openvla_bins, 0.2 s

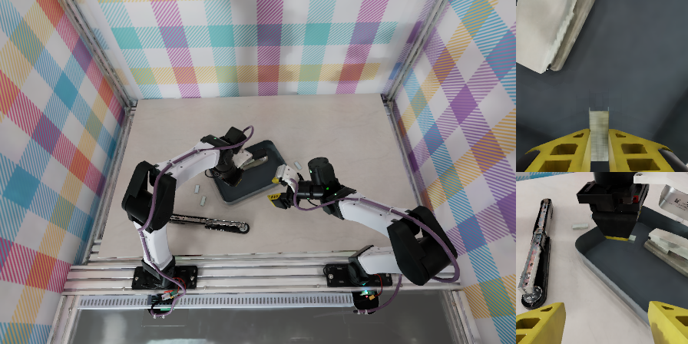R 50 56 921, -86 1 50, 28 -83 48, 54. L -92 26 1016, 10 38 92, 80 52 -30, 11. Camera 951, -1 -50 -87

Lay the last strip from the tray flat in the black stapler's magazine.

128 128 128 128 128 128 151 126 150 111 129 151 175 13
